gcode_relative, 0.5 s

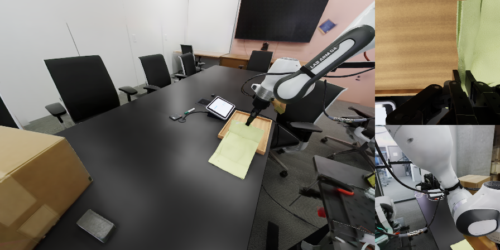R 524 -287 153, 19 -2 -98, 3 100 -2, 8. Camera 492 440 574, 42 -70 -57, -85 -53 2

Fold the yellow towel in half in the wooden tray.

G91 G1 X-2.1 Y-60.0 Z-6.7 A0.2 B0.0 C-0.3 S0.3
